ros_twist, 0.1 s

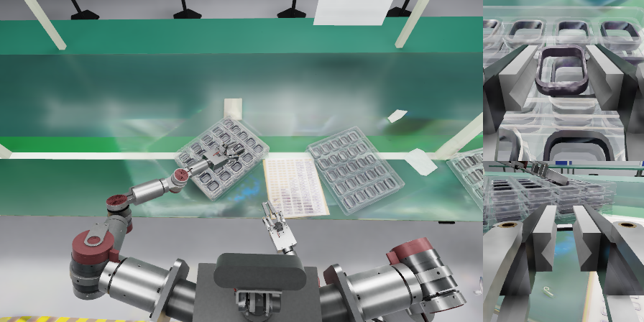R 342 -52 90, 92 38 -9, 38 -93 0, 13. L 638 83 84, 66 -63 -40, -69 -73 0, 38. Camera -80 20 1209, 50 3 -87, 3 -100 -2

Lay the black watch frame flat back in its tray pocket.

right_twist: {linear: {x: 0.000, y: 0.000, z: 0.000}, angular: {x: 0.00, y: 0.00, z: 0.00}}
right_gripper: {position: 0.010}
left_twist: {linear: {x: 0.007, y: 0.004, z: 0.011}, angular: {x: 0.00, y: 0.00, z: 0.00}}
left_gripper: {position: 0.000}
